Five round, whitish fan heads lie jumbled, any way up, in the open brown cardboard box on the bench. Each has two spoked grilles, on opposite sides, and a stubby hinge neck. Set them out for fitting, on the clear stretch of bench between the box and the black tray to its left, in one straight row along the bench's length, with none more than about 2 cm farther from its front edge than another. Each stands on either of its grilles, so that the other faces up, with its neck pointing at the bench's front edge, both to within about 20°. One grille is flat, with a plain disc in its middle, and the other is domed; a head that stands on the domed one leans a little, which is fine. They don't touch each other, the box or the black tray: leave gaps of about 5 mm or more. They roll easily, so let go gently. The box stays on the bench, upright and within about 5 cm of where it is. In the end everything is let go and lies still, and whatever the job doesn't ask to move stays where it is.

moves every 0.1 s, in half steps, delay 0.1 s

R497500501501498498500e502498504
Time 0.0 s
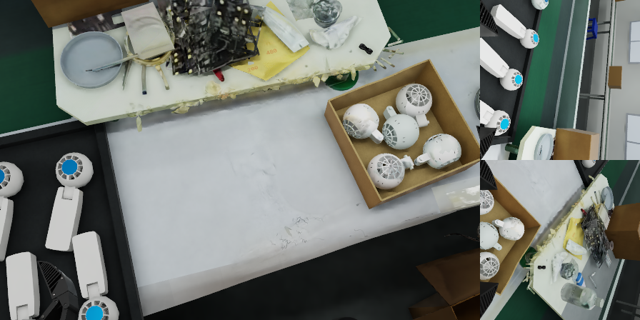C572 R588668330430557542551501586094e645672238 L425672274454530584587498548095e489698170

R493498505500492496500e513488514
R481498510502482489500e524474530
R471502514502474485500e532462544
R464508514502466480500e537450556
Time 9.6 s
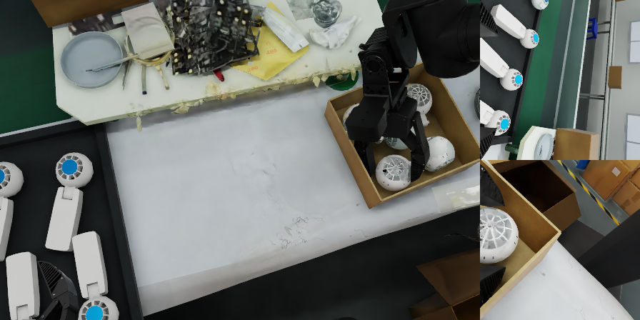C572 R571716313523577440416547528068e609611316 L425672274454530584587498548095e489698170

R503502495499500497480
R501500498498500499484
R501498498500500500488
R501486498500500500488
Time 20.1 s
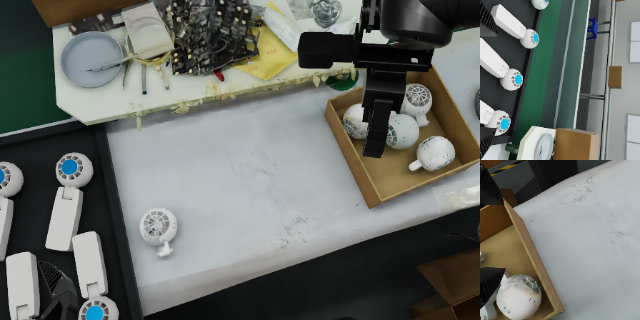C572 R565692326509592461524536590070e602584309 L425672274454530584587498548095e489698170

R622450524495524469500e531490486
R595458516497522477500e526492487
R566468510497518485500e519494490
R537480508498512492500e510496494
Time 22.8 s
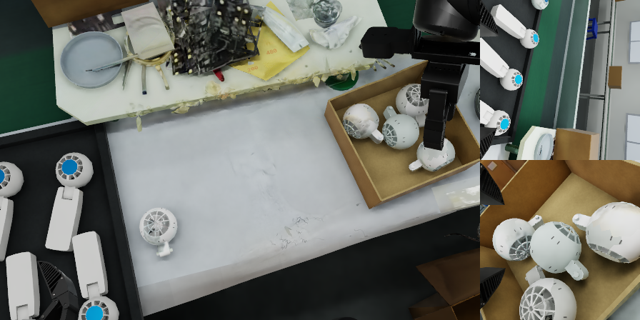C572 R589705329519587455547532582070e605593313 L425672274454530584587498548095e489698170

R498526496
R500524493
R502526489
R504526486
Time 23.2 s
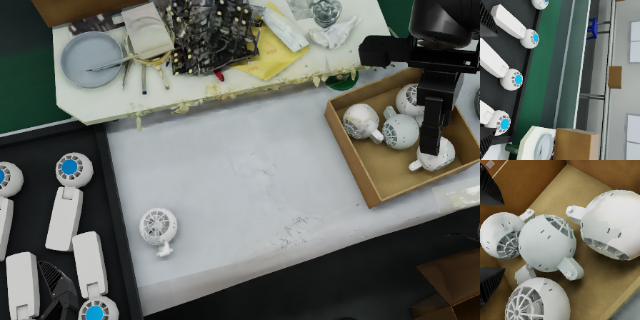C572 R589710328518587455547532582070e605596314 L425672274454530584587498548095e489698170

R505526484
R505528484
R505528484
R505524484
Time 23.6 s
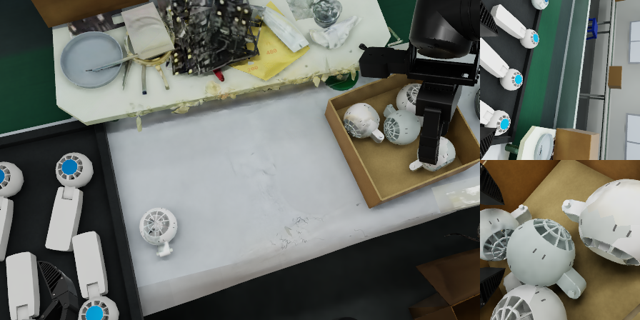C572 R590715325518587455547532582070e606599314 L425672274454530584587498548095e489698170

R503516488
R501512491
R499508495500498500478
R498504496500498500478
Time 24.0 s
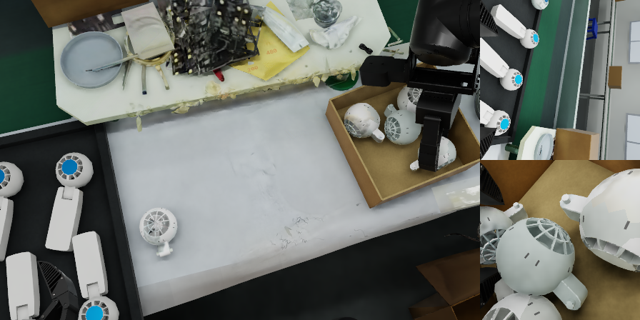C572 R591718324519587455547532582066e606600315 L425672274454530584587498548095e489698170

R497498498500500500482
R498498499500500500487
R494486499500500500487
R490476497500500500487
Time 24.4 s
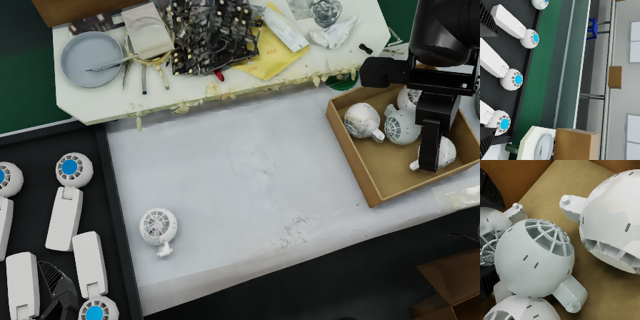C572 R590717323519587455547532582061e606600315 L425672274454530584587498548095e489698170

R489470496
R489470496
R489472496
R489472496
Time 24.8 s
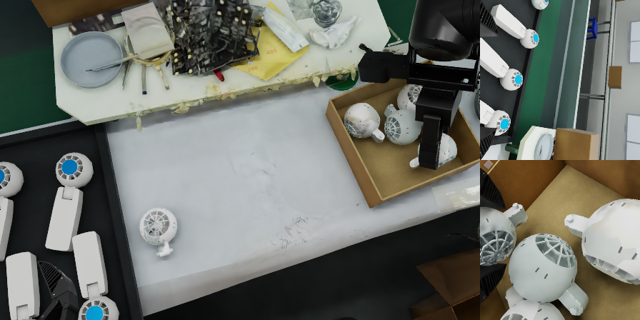C572 R588711323518587455547532582061e607596313 L425672274454530584587498548095e489698170

R490472497
R490472497
R489472496
R489470496
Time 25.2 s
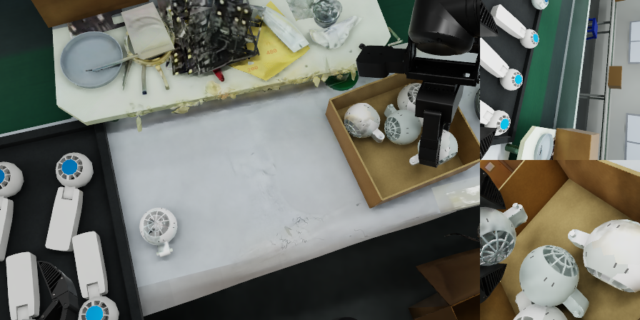C572 R587706322518587455547532582061e606593312 L425672274454530584587498548095e489698170

R489470496e488470489
R489470496e485470489
R492472498
R490474497
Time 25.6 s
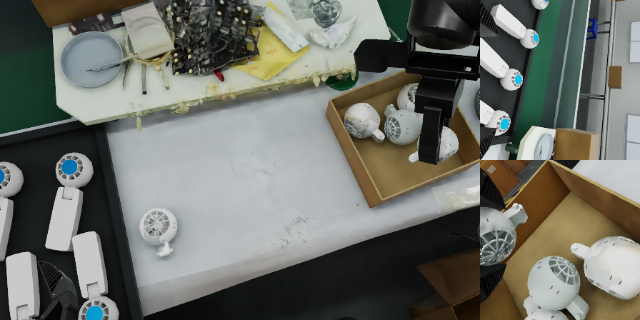C572 R584700322518587455547532582061e605589311 L425672274454530584587498548095e489698170

R495484497
R497494498
hold
hold
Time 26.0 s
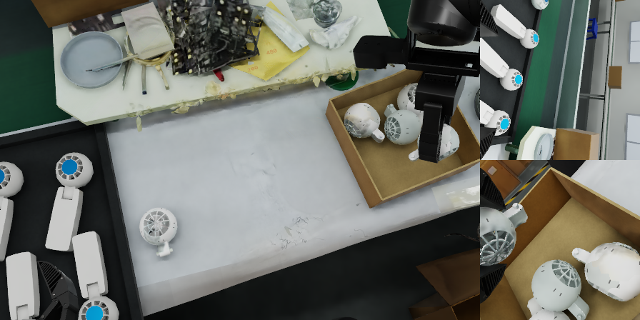C572 R584698321518587455547532582061e606588310 L425672274454530584587498548095e489698170

R489500498501494505490e508500498
R461506500503480523490e531506495
R420506502507464543490e556516491
R380494496512452560490e574526487
R353472491517442567490e582536482
